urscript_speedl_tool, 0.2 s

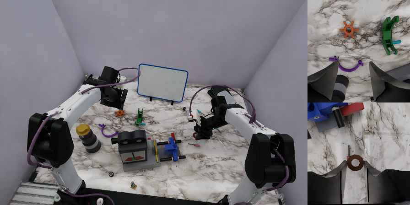R 242 724 387, -59 80 9, 15 0 99, 34. L -173 656 507, 14 86 48, 96 0 -29, 60. Camera 810, 2 78 63, 100 -3 0

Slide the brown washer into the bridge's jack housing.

speedl(in_tool([0.050, -0.081, 0.038, 0.24, 0.02, -0.31]), a=5) # right
rq_move(194) # right
speedl(in_tool([0.000, 0.000, 0.000, 0.00, 0.00, 0.00]), a=5) # left
rq_move(78) # left
